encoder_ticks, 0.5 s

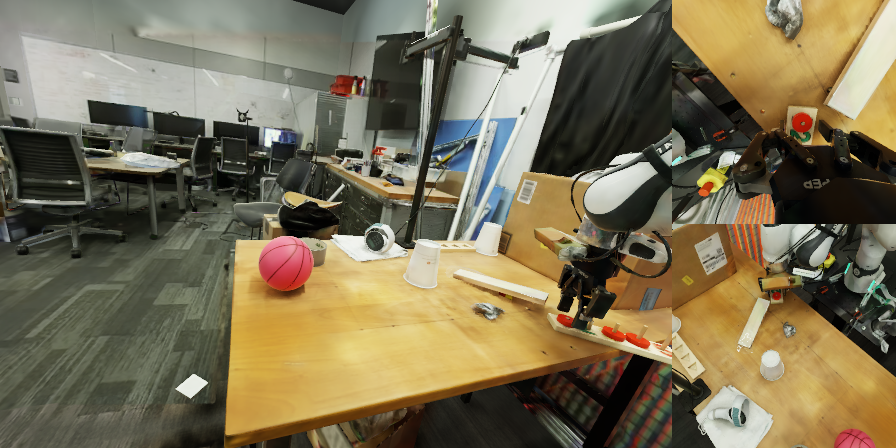R joints -29 -4 10 -148 0 144 105, 423 -139 31, 0 1 -100, 83 -56 0, 58. Camera 91 535 330, 91 -30 -29, -28 -95 13
1722,2003,2166,369,2049,3689,3243,58

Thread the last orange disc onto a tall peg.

1721,2013,2171,374,2037,3693,3262,58
